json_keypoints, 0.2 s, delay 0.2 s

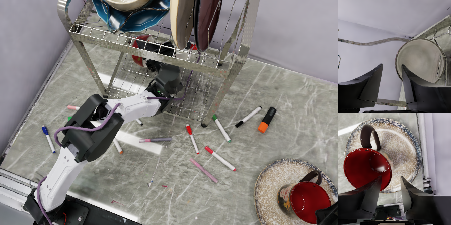R 251 -436 121, 54 -11 -84, -24 -97 -3, 49. L 576 222 149, 75 66 7, 19 -12 -97, 48. Camera 169 -9 760, 32 11 -94, 33 -94 0
{"right": {"points": [186.6, -422.7, 221.9, 259.3, -403.1, 122.3, 242.5, -469.6, 120.6]}, "left": {"points": [485.4, 142.9, 141.3, 582.2, 217.5, 115.8, 569.3, 225.7, 182.5]}}

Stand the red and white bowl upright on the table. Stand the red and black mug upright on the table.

{"right": {"points": [199.3, -426.6, 196.9, 272.9, -408.1, 97.9, 256.1, -474.0, 96.5]}, "left": {"points": [502.4, 154.6, 135.0, 601.2, 226.0, 108.9, 589.6, 234.2, 175.0]}}
